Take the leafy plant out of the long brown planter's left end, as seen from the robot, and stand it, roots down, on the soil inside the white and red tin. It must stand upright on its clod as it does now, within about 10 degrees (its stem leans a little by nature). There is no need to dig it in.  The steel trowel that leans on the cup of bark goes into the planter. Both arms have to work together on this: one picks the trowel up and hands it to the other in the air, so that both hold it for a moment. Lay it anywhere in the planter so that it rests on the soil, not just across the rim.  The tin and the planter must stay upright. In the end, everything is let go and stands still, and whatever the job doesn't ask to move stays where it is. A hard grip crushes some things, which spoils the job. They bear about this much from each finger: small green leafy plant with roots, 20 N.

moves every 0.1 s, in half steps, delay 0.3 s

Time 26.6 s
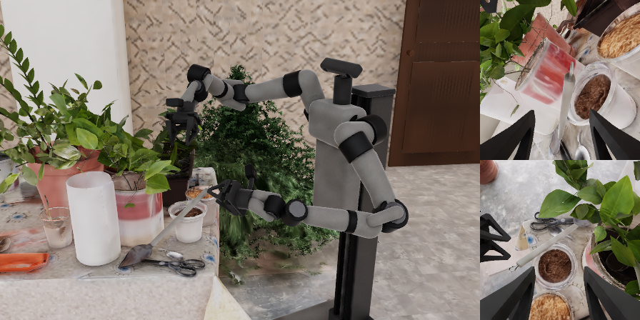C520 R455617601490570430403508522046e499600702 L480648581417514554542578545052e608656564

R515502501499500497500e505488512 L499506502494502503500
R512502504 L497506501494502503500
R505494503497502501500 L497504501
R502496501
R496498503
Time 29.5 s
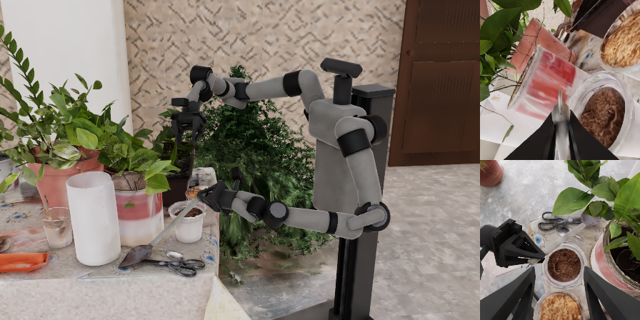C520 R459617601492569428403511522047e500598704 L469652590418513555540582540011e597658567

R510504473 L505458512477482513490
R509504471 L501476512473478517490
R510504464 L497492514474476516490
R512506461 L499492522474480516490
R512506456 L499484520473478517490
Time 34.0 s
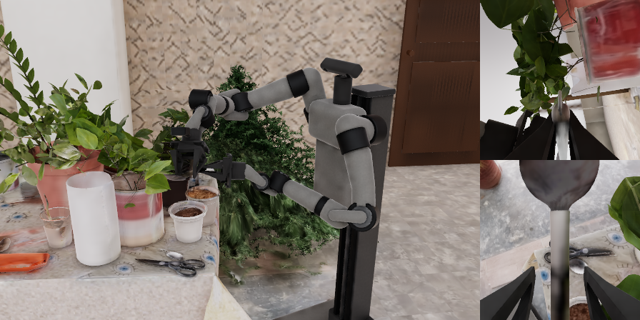C520 R463629566491571430403509521047e499602673 L468635602401491487494597477011e592660573

R503506499501498498460
R502504501499498497466
R503504499499498497484
R503504499499500497484
R503504499499500497484
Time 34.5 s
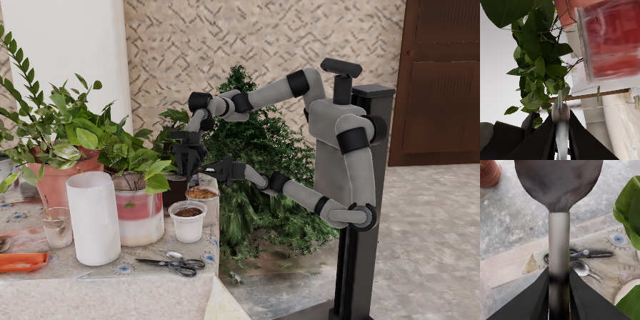C520 R463631564492571430402509520016e500602671 L468635602401491487494597477011e592660573

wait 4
L500500500500500500540
L500500500500500500540
L500500500501500498533
R497496501 L500502500501500498512
hold
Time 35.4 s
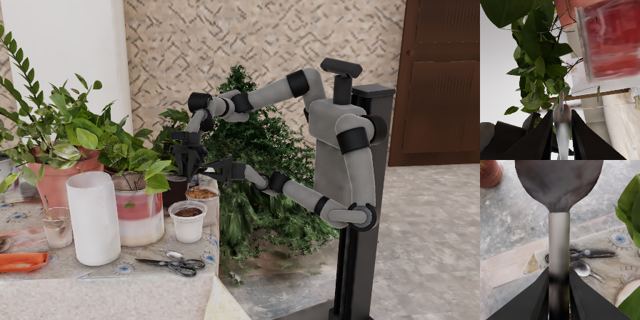C520 R463631564493571430403510520016e500602671 L468635602401491487494597476027e592660573

hold
hold
hold
hold
L517504502
L534504504
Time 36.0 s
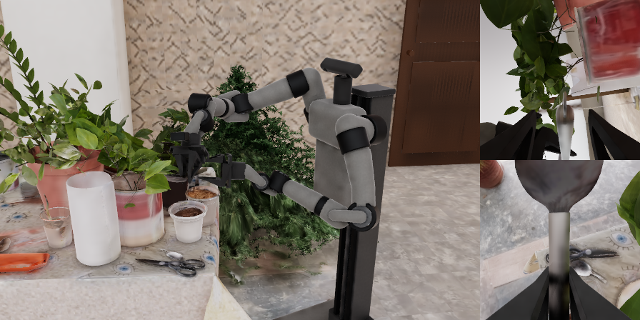C520 R463631564493571430403510520016e499602672 L468636602401491487494597476049e592660573

R500502521 L556510496500504500500
R501504541502498501490 L569520485501506498500
R496502537 L550518486e546466463
R491512552504500500490 L522516467499508497500e531450453
R499510565 L507506447497516501500
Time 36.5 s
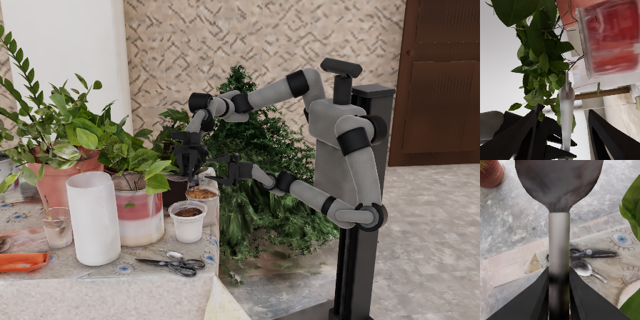C520 R464631565494570429402510518016e499602673 L475635602401491489494597476049e597658570

R502510578503496499490 L507506427496518503500
R492510554 L507504461499512502500
R494510554504500500490 L506508467498510499500e511450470
R505508559 L504508462500512500500e510444469
R505508575503496499490 L502508445497514501500
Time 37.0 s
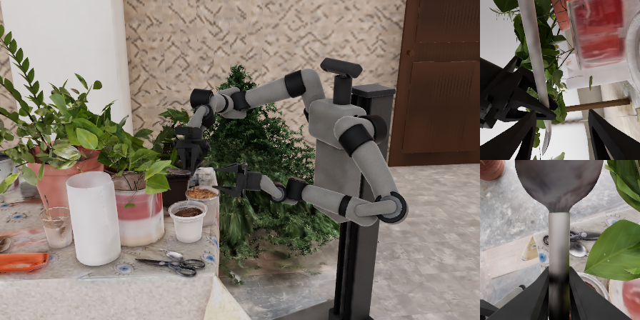C520 R463632579494572431402508517016e498603687 L480639591400491499492597477049e608647560

R491512561 L502506458497508501500
R492508557e509502552 L502504474498506499500
R501504562501498503490 L503502481500506500500
R501504575502496501490 L502500474499506502500
R492504559 L501502480
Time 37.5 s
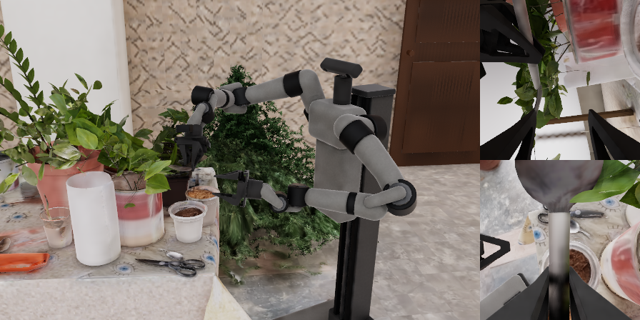C520 R463634594495574433402508516016e500601700 L481640582401492508490597478049e610637554

R491504556501500503490 L500500491
R500504561501498503490
R500506577504498502490
R489504560
R492504557502500501490
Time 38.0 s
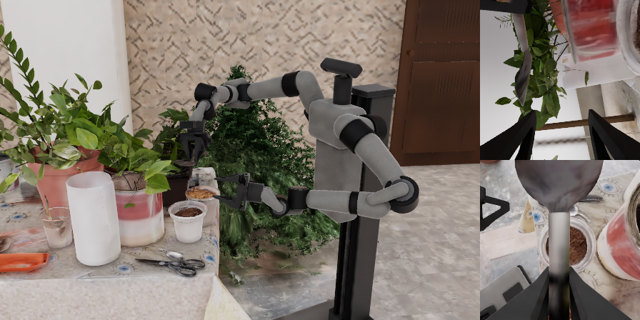C520 R464635608497574433401508513016e503599713 L481641579401492512490597478049e611634553

R500502561501496503490
R499506579
R491504561
R494506558502500501490e530484534
R497504562502496501490e536478535
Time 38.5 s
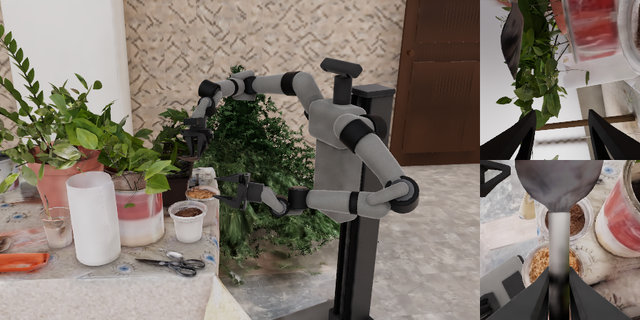C520 R464636623498575434401507511016e511594725 L481641579401492512489597478049e611634553

R495510579504496500490 Le503512504
R492510562 Le504512505
R492512559504500500490 L501506503
R492512562504496502490 L502508505
R487514577506496501490 L501504503
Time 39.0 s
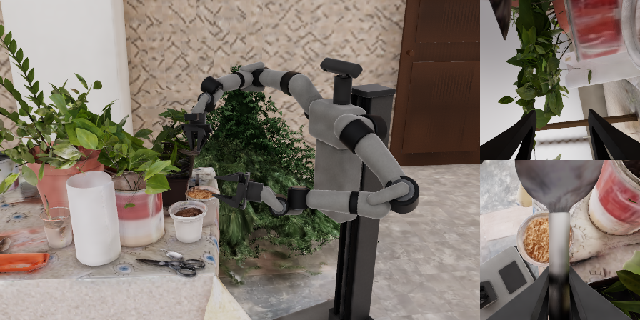C520 R462637639497576436401505510016e520587734 L481639578401491511488597477049e611635553

R488510557
R483510554504500500490
R477512560504496502490
R471516575504496500490
R476512558
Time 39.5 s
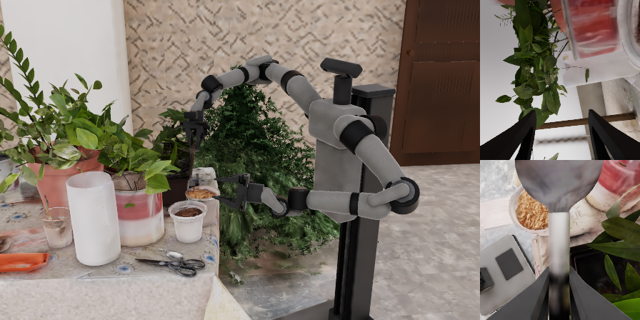C520 R459639653498578438400503507016e527581738 L481641578401492511489597478049e612635553

R476512550504498500490
R470512552504496502490
R460514567505496503490
R470508548
R470506543504498502490
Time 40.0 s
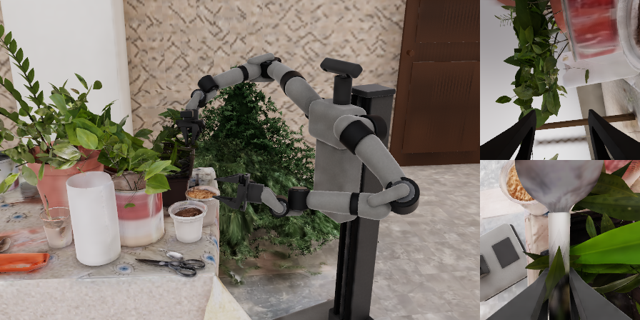C520 R452642668500580440400503503016e529580738 L481641578401492511489597478049e612636553

R465508549504494500490
R453512563506496501490 Le503510504
R470512540 Le503512504
R476520533504494500490
R468524540508492502490
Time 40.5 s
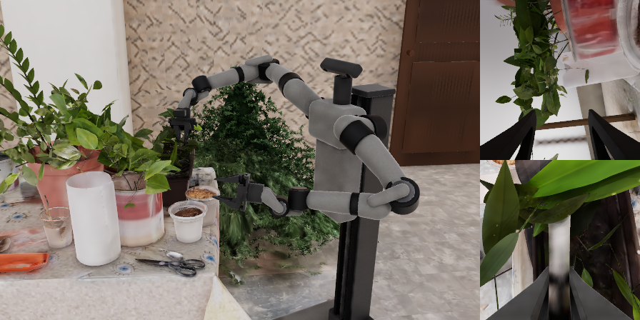C520 R444643681501583444400501500016e527582738 L481641578401492511489597478049e612636553

R459528551512496504490
R476546533518498500490
R488560514522498501490
R498566499525498500490
R502560496522498501490
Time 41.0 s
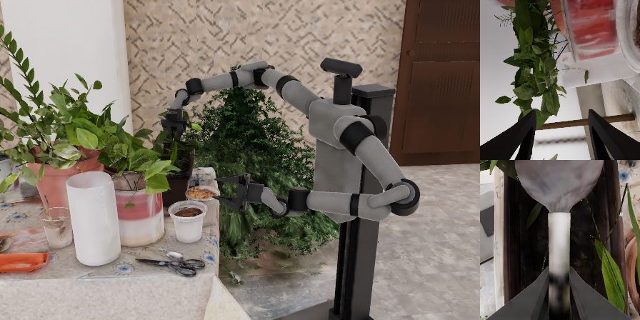C520 R436649692501588452400499497016e523588737 L481641578401492511489597478049e612637554

R501538494515498501490
R499532497511500501490
R498530499509502500490
R500530496506500501490
R502526496506500501490
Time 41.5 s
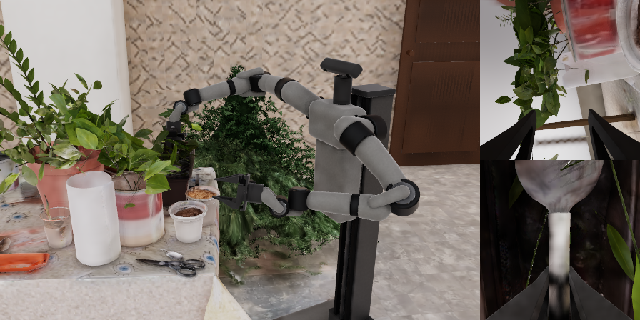C520 R435662694501595469400500495016e519594736 L481641578401492511489597478049e612637554

R501518498
R499514497
R499516497
R498520499
R500520500
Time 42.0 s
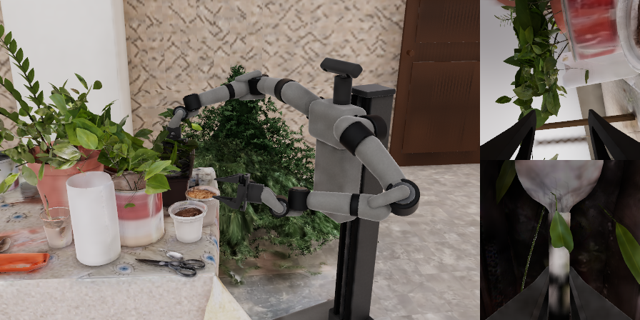C520 R435667694501596474400500495016e518596736 L481641578401492511489597478049e612637554

R500516500
R499510502
R497504501
R499504502
R499504502
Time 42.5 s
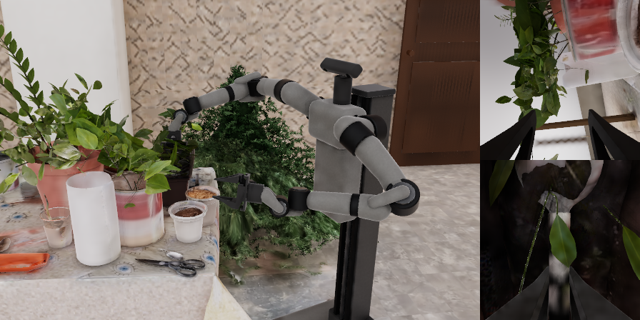C520 R435670693501596474400500495016e518598736 L481641578401492511489597478049e612637554

R499502502
hold
hold
hold
hold
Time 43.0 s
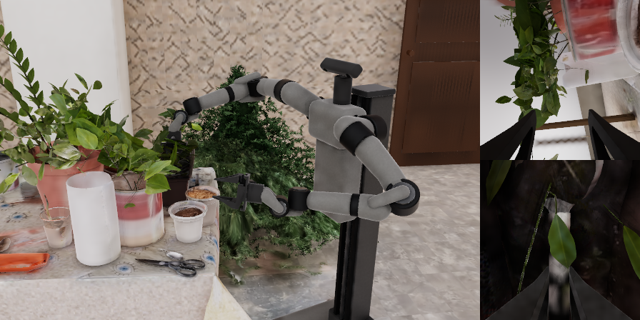C520 R435670693501596474400500495016e518598736 L481641578401492511489597478049e612637554

R500500500500500500519
R500500500500500500519
R500500500500500500518
hold
hold
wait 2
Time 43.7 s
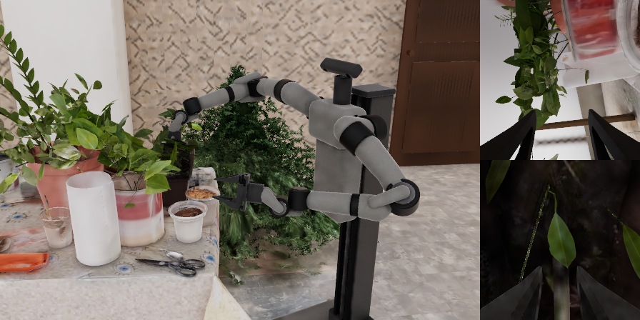C520 R435670693501596474400500496033e518598736 L481641578401492511489597478049e612637554

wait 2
R500482504
R499462511
R501436516
R498410521
R496396520499504502500
R499396515500510500500
R502396510500522500500
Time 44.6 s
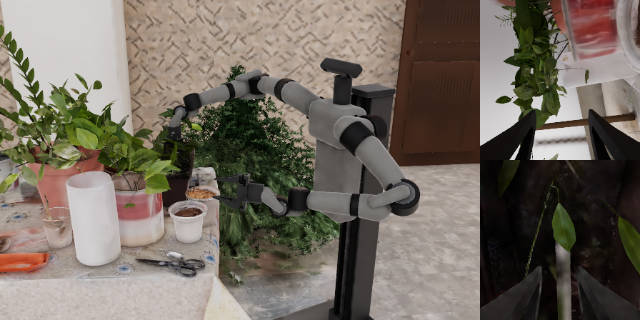C520 R435664696502597474400501496033e519595736 L481641578401492511489597478049e612637554

R502396501500528500500
R502418496500522500500
R500442496499514502500
R504474497
R506492494
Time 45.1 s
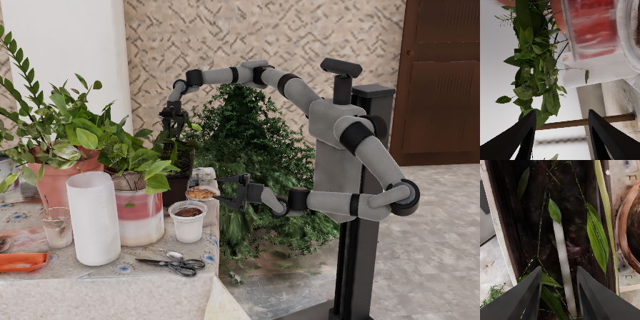C520 R435640699497597474401500512033e523586737 L481641578401492511489597478049e612637554

R505500496
R505498496
R504498497
R504498497
hold
hold
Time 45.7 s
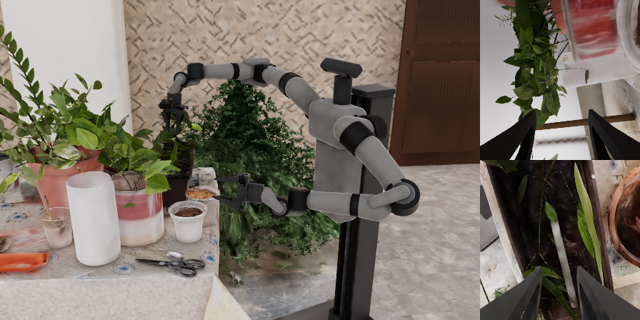C520 R434635699495597474401499516033e523584737 L481641578401492511489597478049e612637554

hold
hold
hold
hold
hold
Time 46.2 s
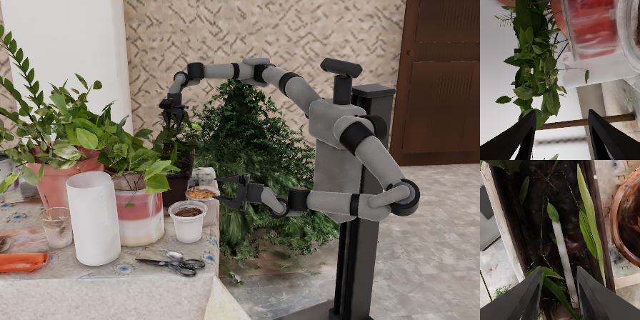C520 R435634699495597474401500516034e523584737 L481641578401492511489597478049e612637554

hold
hold
hold
hold
hold
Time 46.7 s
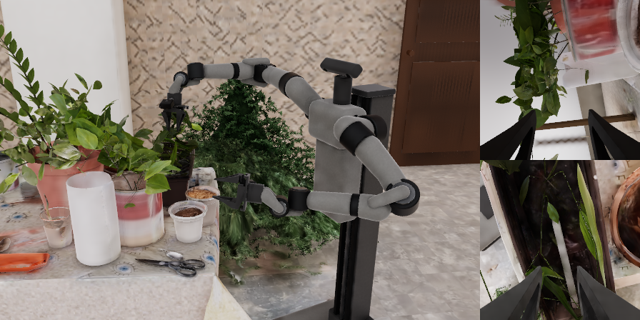C520 R435634699495597474401500516034e523584737 L481641578401492511489597478049e612637554

hold
hold
hold
hold
hold
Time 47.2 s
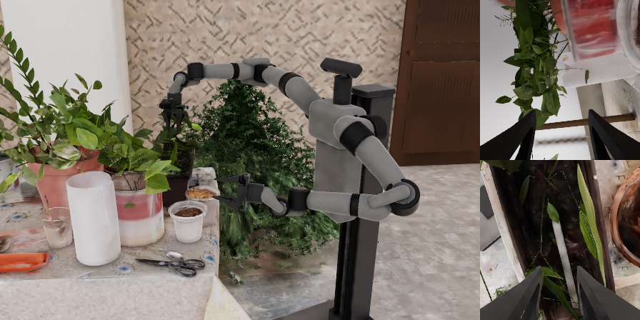C520 R435634699495597474401500516034e523584737 L481641578401492511489597478049e612637554

done
